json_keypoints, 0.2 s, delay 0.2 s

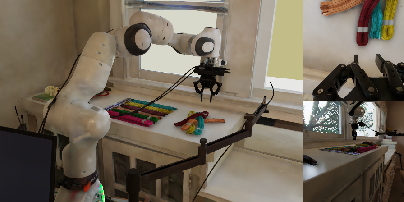R 599 -380 69, -2 1 -100, 0 100 1, 41. Camera -790 -459 513, 92 24 -32, 25 -97 1
{"arm": {"points": [601.2, -381.4, 189.2, 598.8, -410.8, 68.9, 598.7, -349.8, 69.5]}}

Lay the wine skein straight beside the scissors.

{"arm": {"points": [587.3, -377.7, 147.9, 590.2, -408.4, 28.0, 584.1, -347.5, 27.9]}}
